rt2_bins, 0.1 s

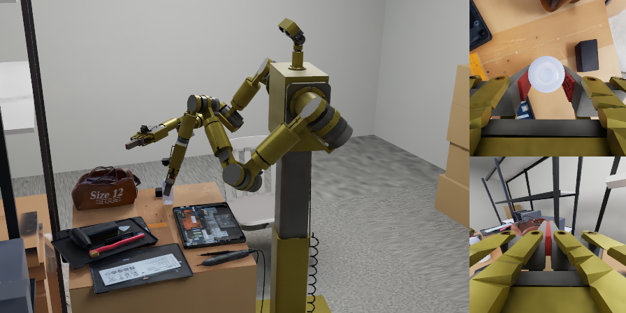R 671 -63 158, 61 79 -6, 78 -61 -8, 0. L 521 184 64, 30 -6 -95, -19 -98 0, 40. Base. Head 0 43. Camera 509 2004 852, -12 -93 -34, -99 13 0

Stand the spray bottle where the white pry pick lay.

0 128 128 128 128 128 128 255 128 128 127 128 128 128 150 128 128 128 128 128
